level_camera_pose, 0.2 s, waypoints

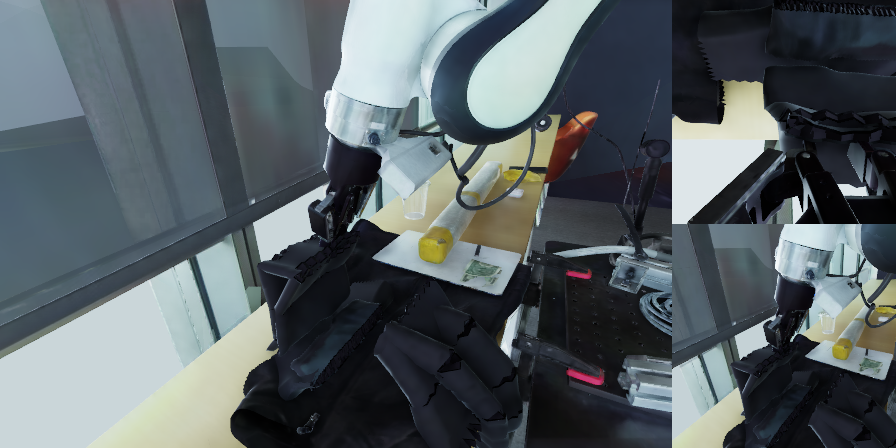R -24 226 441, -28 94 19, -53 1 -85, 31. Camera 444, -4 41 91, 100 9 0
R494556360472594519447501415031

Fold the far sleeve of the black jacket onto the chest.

R495556360472594519445500417000
